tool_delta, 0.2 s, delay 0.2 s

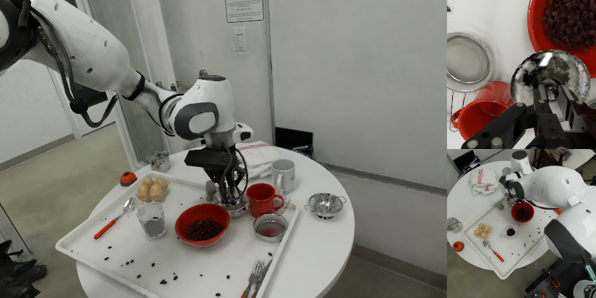R -54 497 678, -1 100 1, -91 -1 42, 15. Camera 620, -6 46 88, 99 13 0

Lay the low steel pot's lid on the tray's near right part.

R566472489501501491485
